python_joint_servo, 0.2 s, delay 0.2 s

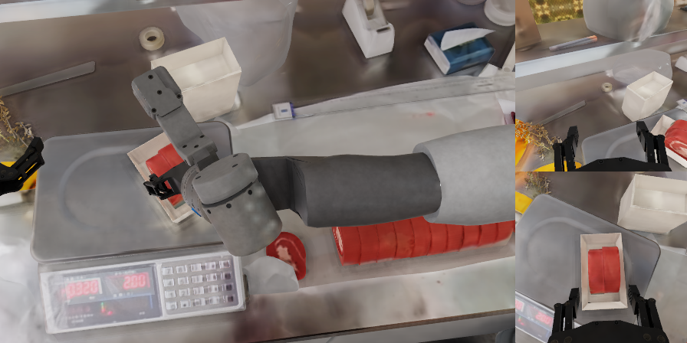R joints 83 13 -90 -103 130 22 -71, 436 123 241, 56 31 -77, 48 -88 0, 60. L joints 13 29 -29 -125 -30 46 -25, 469 331 300, 93 -26 -27, -27 -96 0, 72. Camera 120 47 868, 43 -5 -90, -12 -99 0
right.servo_j([1.449, 0.228, -1.569, -1.793, 2.277, 0.379, -1.237])
right.gripper.move(0.060)
left.servo_j([0.220, 0.498, -0.506, -2.183, -0.521, 0.803, -0.442])
left.gripper.move(0.072)

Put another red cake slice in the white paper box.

right.servo_j([1.465, 0.242, -1.592, -1.825, 2.283, 0.345, -1.238])
right.gripper.move(0.061)
